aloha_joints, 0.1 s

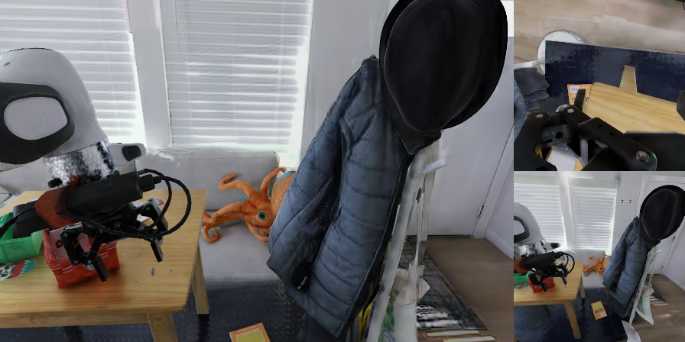R joints -8 -20 -12 -131 -22 112 -27, 405 -230 126, -5 -27 -96, -29 93 -24, 88. Camera 20 -445 482, 92 3 -40, 5 -100 2
[-0.137, -0.355, -0.213, -2.281, -0.389, 1.954, -0.465, 0.99]

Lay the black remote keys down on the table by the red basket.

[-0.116, -0.337, -0.194, -2.252, -0.367, 1.933, -0.449, 0.99]
